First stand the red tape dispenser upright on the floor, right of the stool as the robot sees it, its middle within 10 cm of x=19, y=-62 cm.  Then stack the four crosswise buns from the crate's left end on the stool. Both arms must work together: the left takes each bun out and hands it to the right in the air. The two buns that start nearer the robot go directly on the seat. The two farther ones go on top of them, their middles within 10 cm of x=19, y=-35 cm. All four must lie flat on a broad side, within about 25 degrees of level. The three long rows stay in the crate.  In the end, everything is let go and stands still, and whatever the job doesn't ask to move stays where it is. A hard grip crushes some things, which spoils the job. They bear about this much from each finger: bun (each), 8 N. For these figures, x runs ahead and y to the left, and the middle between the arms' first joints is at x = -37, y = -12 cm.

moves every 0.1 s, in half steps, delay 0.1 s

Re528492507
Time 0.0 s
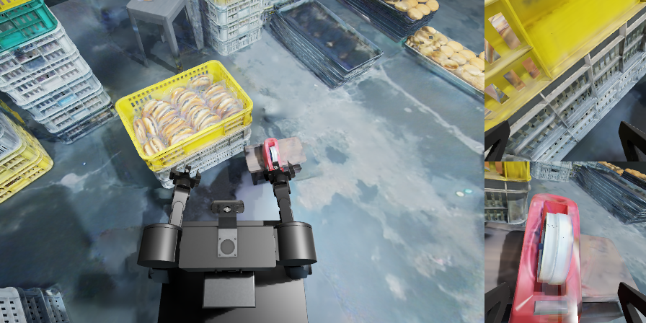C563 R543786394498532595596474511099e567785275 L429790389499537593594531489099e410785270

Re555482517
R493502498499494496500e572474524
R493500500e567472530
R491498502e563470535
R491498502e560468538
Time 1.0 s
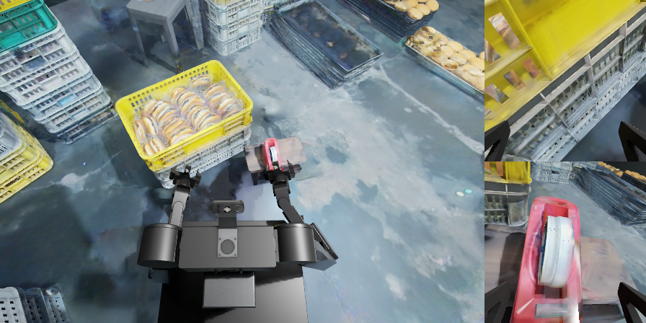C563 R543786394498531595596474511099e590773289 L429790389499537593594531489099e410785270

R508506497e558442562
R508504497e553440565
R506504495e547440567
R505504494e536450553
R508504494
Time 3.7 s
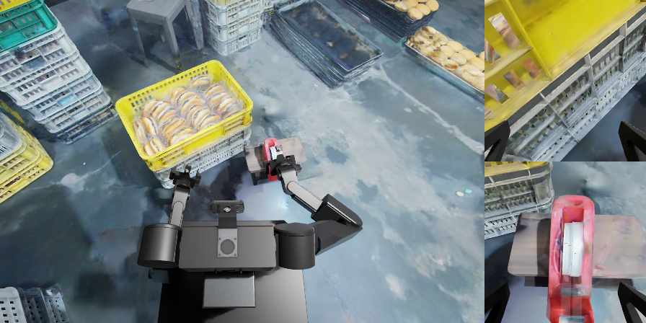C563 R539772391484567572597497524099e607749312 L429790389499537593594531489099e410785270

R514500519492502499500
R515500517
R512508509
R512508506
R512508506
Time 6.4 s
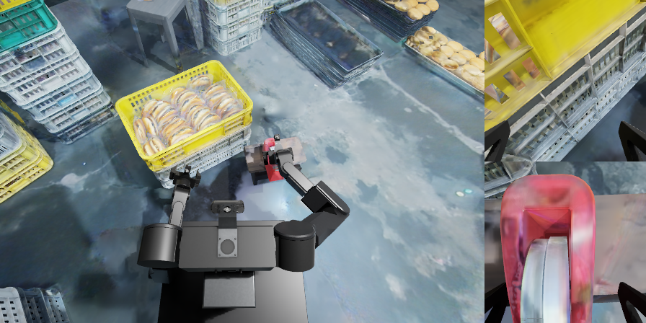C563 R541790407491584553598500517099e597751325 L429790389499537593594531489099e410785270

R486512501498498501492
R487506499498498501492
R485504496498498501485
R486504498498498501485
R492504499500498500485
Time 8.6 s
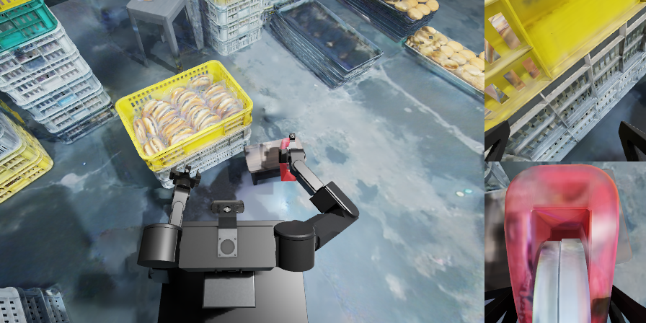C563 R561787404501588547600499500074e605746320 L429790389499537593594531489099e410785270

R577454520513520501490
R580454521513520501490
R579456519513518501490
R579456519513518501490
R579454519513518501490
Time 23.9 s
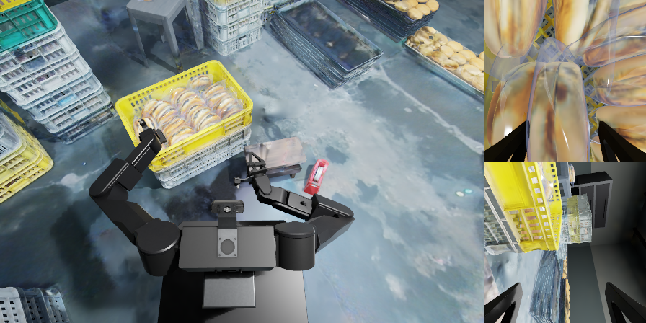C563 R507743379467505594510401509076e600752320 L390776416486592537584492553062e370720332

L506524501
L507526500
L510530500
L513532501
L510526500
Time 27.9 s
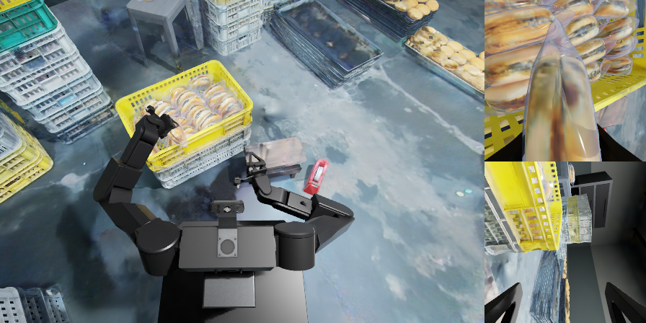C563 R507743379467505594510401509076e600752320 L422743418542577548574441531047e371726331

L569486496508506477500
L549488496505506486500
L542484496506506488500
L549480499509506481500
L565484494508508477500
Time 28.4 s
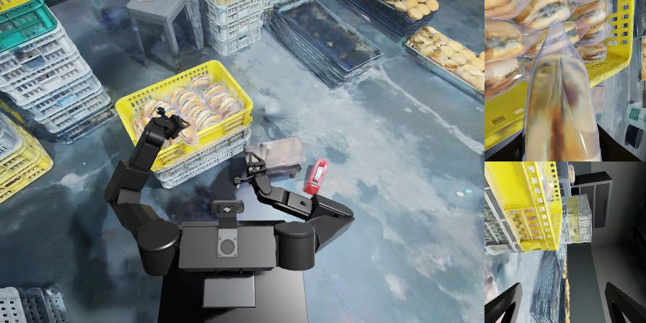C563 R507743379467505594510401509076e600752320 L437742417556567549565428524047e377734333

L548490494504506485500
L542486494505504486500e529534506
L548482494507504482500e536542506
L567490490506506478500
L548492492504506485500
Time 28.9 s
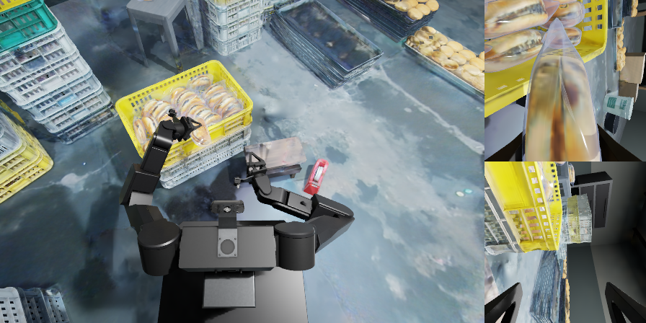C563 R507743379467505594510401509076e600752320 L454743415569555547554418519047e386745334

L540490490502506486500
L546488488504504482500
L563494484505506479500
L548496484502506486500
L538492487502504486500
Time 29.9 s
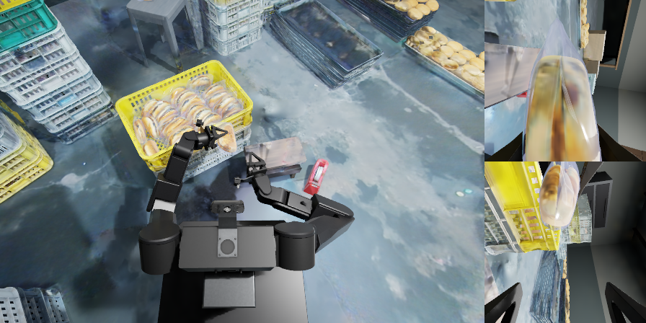C563 R507743379467505594510401509076e600752320 L480745408586533539531406513047e405763332

L560498481502506479500e557538486
L548502484499504486500
L524502492500504490500
L519496499503502490500
L522502499498502491500
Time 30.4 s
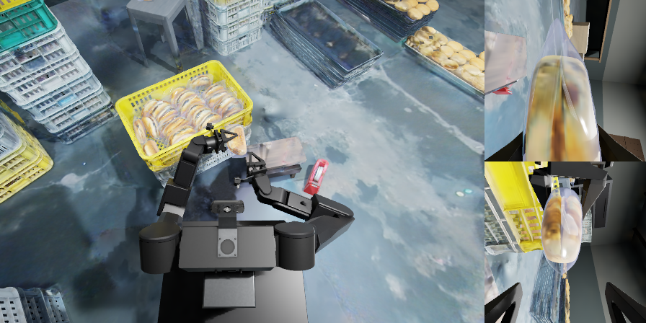C563 R507743379467505594510401509076e600752320 L492744404591521536519402509047e415769330

L522508496497502492500
L511508502
L507506502498500497500
L508504504
L510508503498502497500
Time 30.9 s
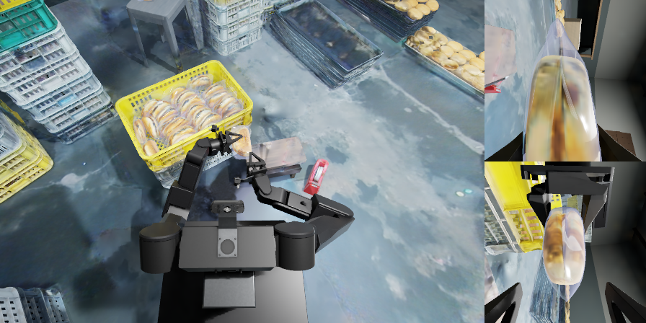C563 R507743379467505594510401509076e600752320 L498744402593514534512401508047e420772328

L510508503
L507510502496500498500
L502506503
L498506504
L493506508
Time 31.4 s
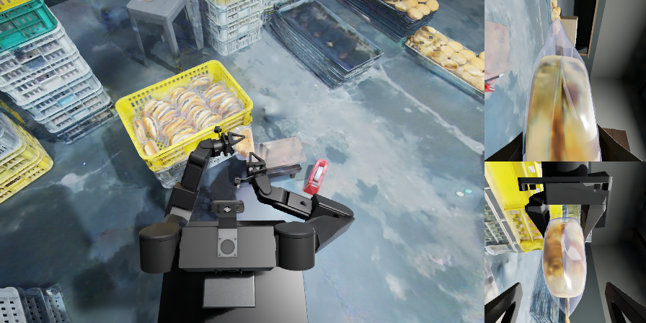C563 R507743379467505594510401509076e600752320 L501744402594512533510401508047e422773327

L493506508
L493504508
L496500505
hold
hold
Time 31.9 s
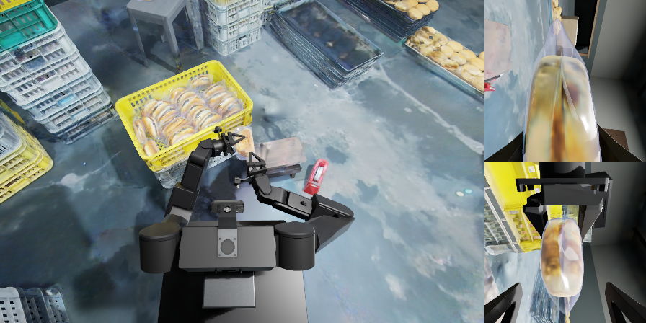C563 R507743379467505594510401509076e600752321 L501745402594512533510401510047e422773327

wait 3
R497504527500500500495
R496508548500500500495
R499514560
R506514542498506497500
R503510535499504498495
R497504532500502500495
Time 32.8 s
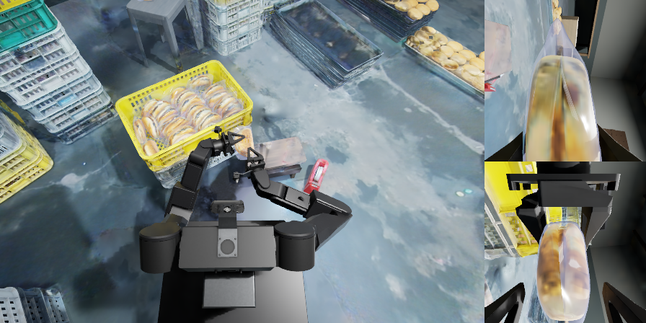C563 R506744385465505594510401509070e598751324 L501745402594512533510401509047e422772328

R499506536
R498506531
R501506529
R501506524
R502504526
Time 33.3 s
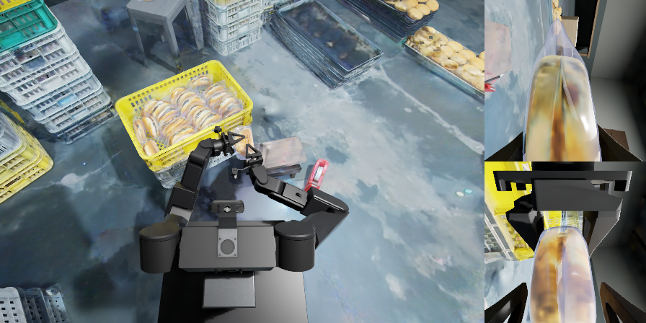C563 R504744391465504594510401508066e596751326 L501745402594512533510401509047e422772328

R501506524
R502506523
R505506516497504500475
R505504514497504500475
R506502511500502500487
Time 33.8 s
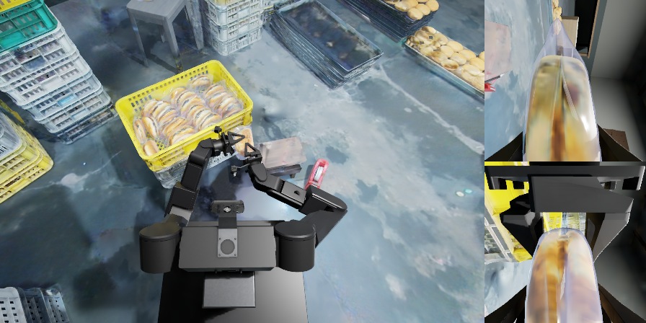C563 R503745393465505594510401509043e595751328 L501745402594512533510401509047e422772328

R504502509
R506502511
R507502510
R507502510
R505502506
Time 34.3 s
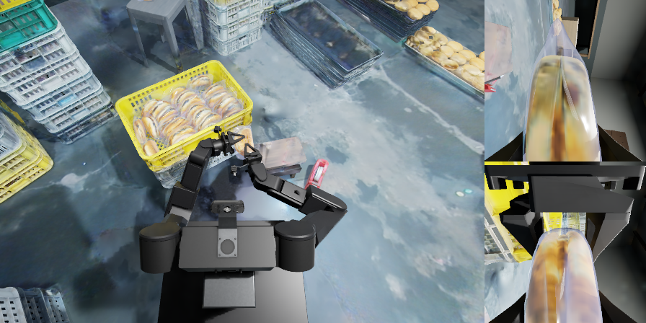C563 R503745393465505594510401509043e595751328 L501745403593513534510401509047e422772328

R505502506
R505502506
R506500505
R504500505
R502500503
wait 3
L500500497500502500524
L500500497500502500524
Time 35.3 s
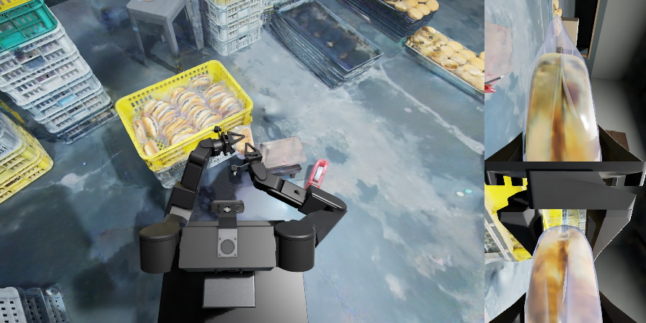C563 R504745395467505594510401509043e595751328 L501745402594513533510401510057e422772328

R496498495 L500500503500498500514
R492498489
R493498490
R494500492
R494500492
R521504502 L471496491
R546508511 L443490483
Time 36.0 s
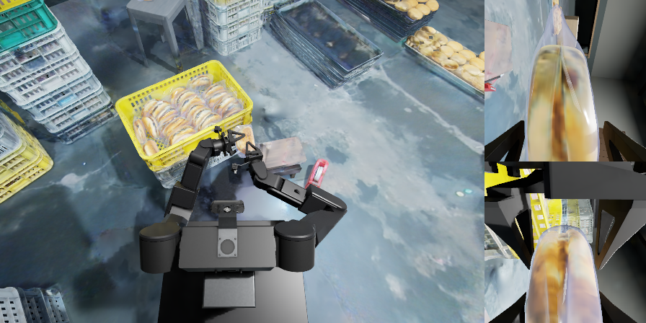C563 R504745395465504594511401509043e596750327 L501745402594513532510401510071e420772327

R572516524 L419484481
R555516521498506497500 L442490488
R545542524494500492500 L448494501498496511500
R543556528493494490500 L437490509494496519500
R561568535491500487500 L427478519500496520500
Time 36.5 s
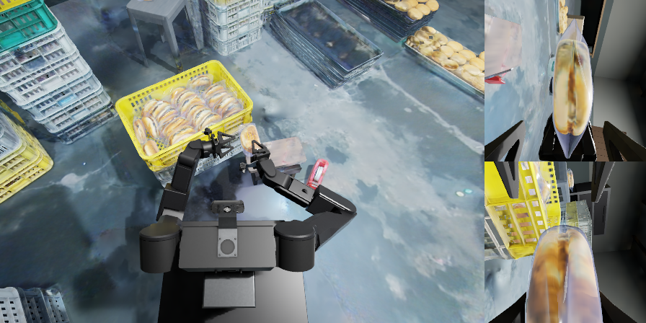C563 R513747399460505591509401509043e603746323 L486745400592521532517403515071e410769326

R556576536491498487500 L436474527501496522500
R548578532492494489500 L447484529495496524500
R547580530491496487500 L454490532495496524500
R553582531489496486500 L447498539493494525500
R550578530491494487500 L444504539490494527500
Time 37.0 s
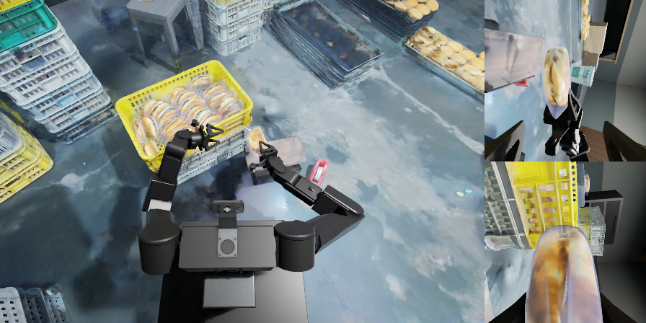C563 R520762405452513587501401515043e607743321 L474741405587539532534408518071e399757334

R553574531492496486500 L445502540492492526500
R552574534494496485500 L445496540493492525500e473442530
R552576534492496486500 L446500538490494527500
R552570534492496486500 L447500536491494524500
R539568533496498488500 L438500538492492526500
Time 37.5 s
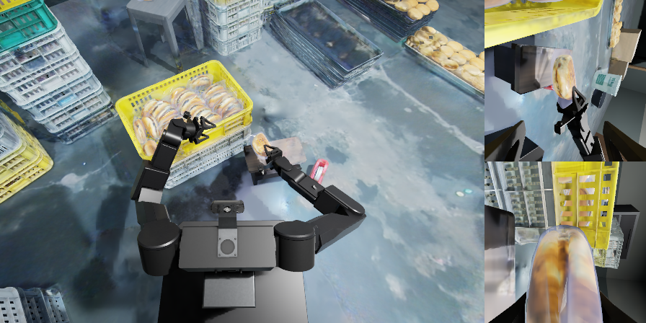C563 R528777410446522581491403521043e607742321 L463740412576557531551418525071e392744341

R525572531497498490500 L437504532490492527500
R513576525494496492500 L438504531492492526500
R507548517496500495500 L429502525492492526506
R511518512 L419506522490492530506
R508502507 L431504518493490525500
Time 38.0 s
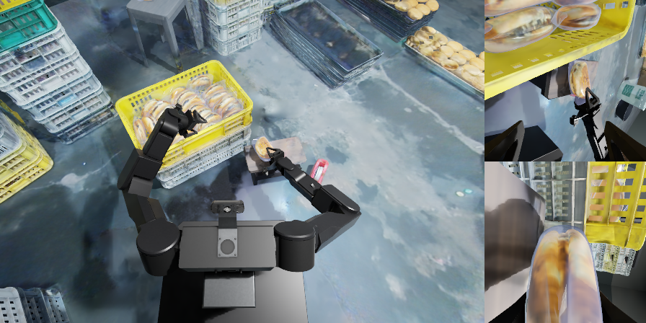C563 R532790414445527579485404523043e604744323 L448741417558577527569436533076e385726345

R505500506 L432504513494490522500
R505500506 L428510503490494527500
R504500505 L423508507492492526500e470432493
R504502505 L422500508495492524507e470428490
R502502503 L414504504493494528507
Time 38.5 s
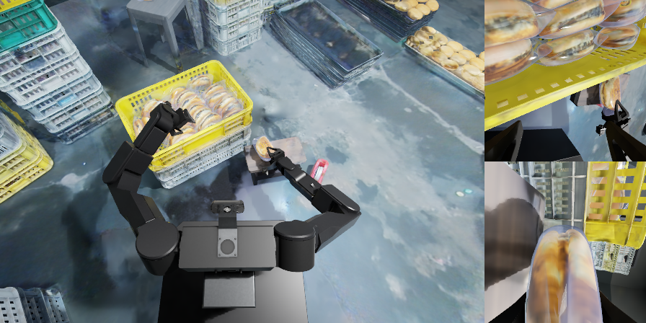C563 R532790415445527579485404523043e604744323 L434743418541588523579453538079e379713344

L422508503492492526500
L422508503492490526500
L421506501492494526500
L425502503495492524500e488440491
L420504502493490525507e491438492
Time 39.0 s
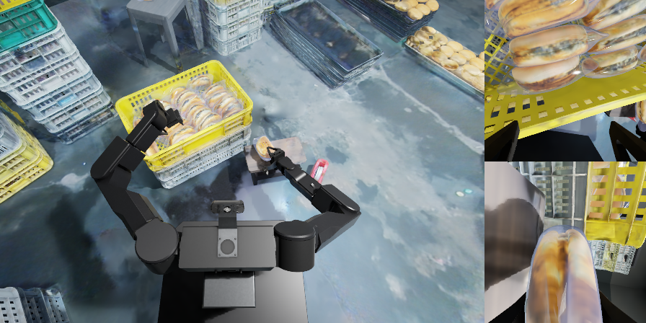C563 R532790415445527579485404523043e604744323 L418746417521596517586474544082e376701343

L408502500493492530507
L424504501492492523500
L424516499492492523500
L422522503493492528500e508464504
L433520500492492523500e509462506
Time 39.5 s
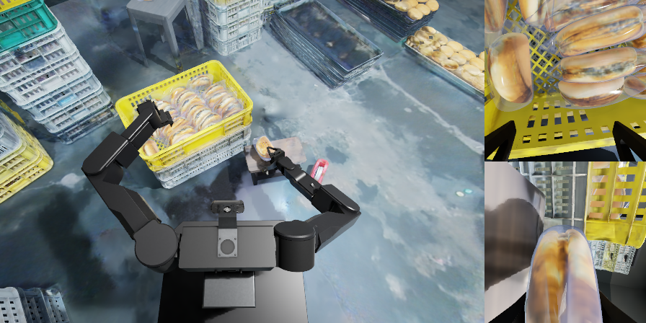C563 R532790415445527579485404523043e604744323 L402750416498599510588497547088e376692343

L436526500493492525500
L445542503496494525500
L450554500492494523500
L473542497492496513500
L484538499494498512500e520498517
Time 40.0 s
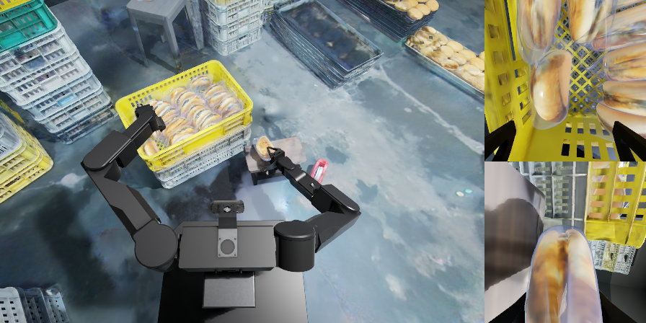C563 R532790415445527579485404523043e604744323 L389758416480598504585515551088e379690345

L482534503497498512500e520496517
L480528503497498512500
L483518507500498510500
L484520502499498508500
L489524498496498508500
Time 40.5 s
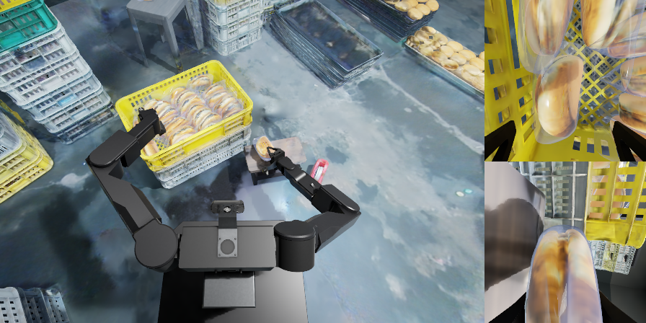C563 R532790415445527579485404523043e604744323 L386763416473596502583522551088e382691348

L490522500498498507500e514502512
L491520502498498507500
L490514500498498507500
L489510506499500506500
L494506505
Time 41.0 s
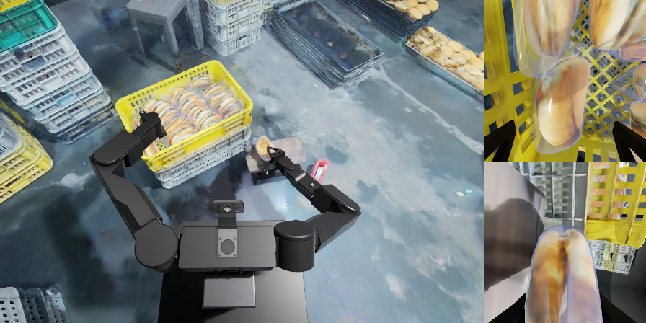C563 R532790415445527579485404523043e604744323 L384768415469595500582526551088e384692349

L494506502
L497506502
L497506502
L497506502
L498506501
L499504498
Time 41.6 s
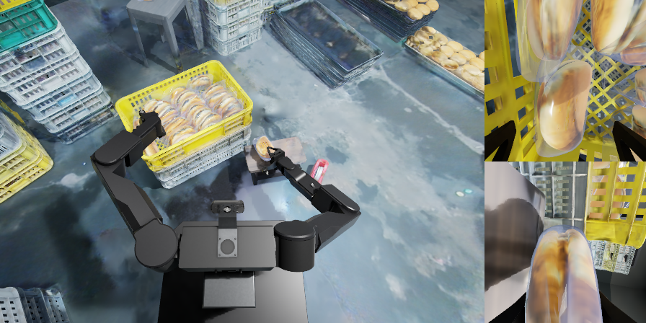C563 R532790415445527579485404523043e604744323 L384768416469595500582527551088e384692350

hold
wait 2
R500512500 L496524498
R500522500 L494548495
R500534497 L496556491
R501538494 L502544496
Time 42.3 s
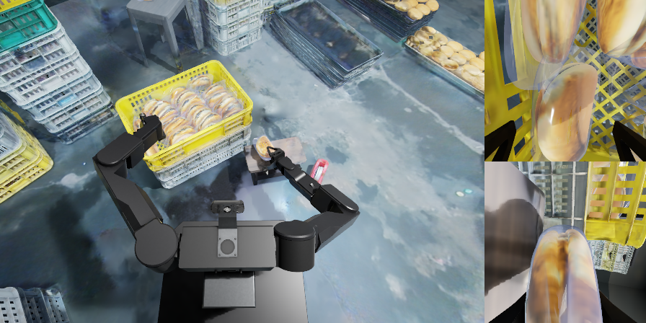C563 R532791416445526580485403521043e603745324 L382774415466594500582529550088e385695350

R501534494497500500519 L505530504
R501532492497500500519 L504530502
R503526490494500499512 L506532501
R503522490 L506532501
R518514467 L506530501
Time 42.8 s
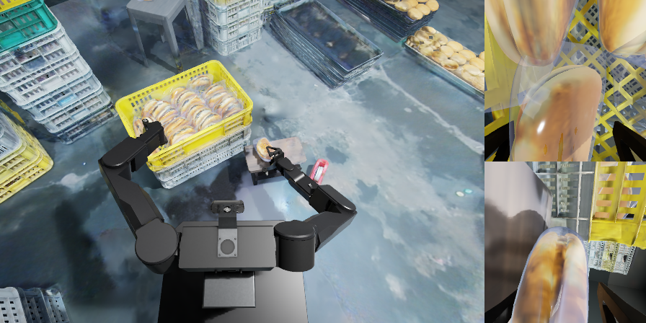C563 R532794417445526579485403521061e602747324 L382784414466594500582529550088e386702351

R534512442 L506528498
R541514435 L504520499
R543508436 L512508503504498492500
R529498441 L516500505507496490500
R526500441 L518494504506498488500
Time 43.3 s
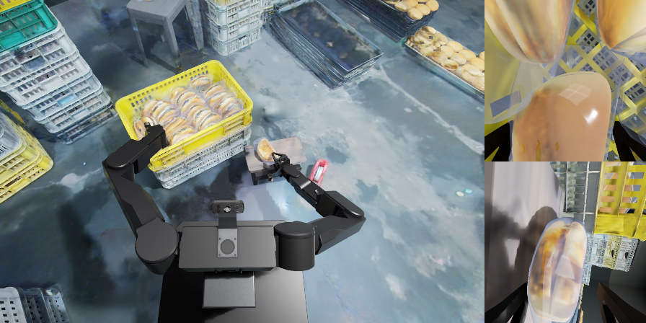C563 R540796406446527580484404521062e608744317 L383789415468595501581527551089e386706351

R521504455 L520496503504500489500
R510502473 L525496504505502486500
R501502484 L532496503507502482500
R501502487 L525496497508502484500
R501502487 L514496485507502485500e463510470
